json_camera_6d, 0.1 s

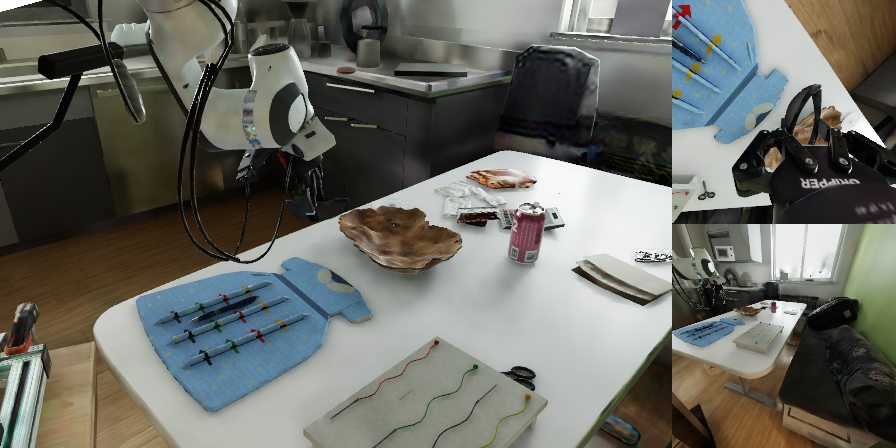R -40 -34 1061, 19 73 66, 14 -68 72, 59. Camera 572, 0 -90 -44
{"arm": {"position": [-0.040, -0.034, 1.061], "rotation": [-0.972, 0.048, 0.229, 0.136, -0.681, 0.720], "gripper": 0.059}}

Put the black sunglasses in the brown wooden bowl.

{"arm": {"position": [0.005, -0.046, 1.089], "rotation": [-0.964, 0.044, 0.262, 0.155, -0.709, 0.688], "gripper": 0.019}}
